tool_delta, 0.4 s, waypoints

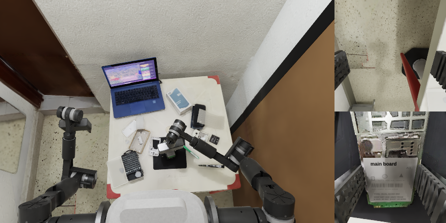R 20 1325 315, -2 100 2, 96 1 27, 50. L -489 1224 404, -2 100 1, 100 1 7, 80. Camera 1358, 0 92 40, 100 0 0

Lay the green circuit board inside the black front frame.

R497497510500500500489 L500500500500500500500
